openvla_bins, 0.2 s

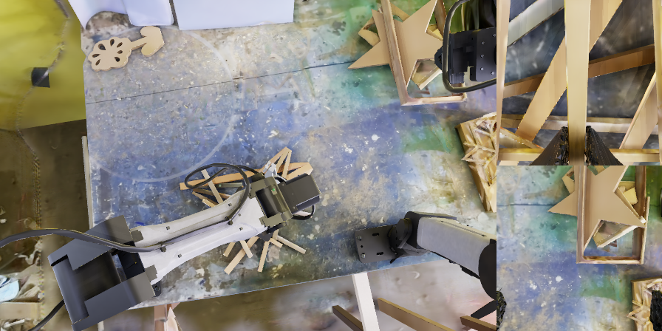R 337 -169 552, -6 -26 96, 99 -15 2, 94. L 0 109 778, -11 19 98, 85 52 0, 14. Camera 820, 0 -20 -98

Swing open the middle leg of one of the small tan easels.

128 128 128 128 128 128 255 128 128 128 128 128 128 0
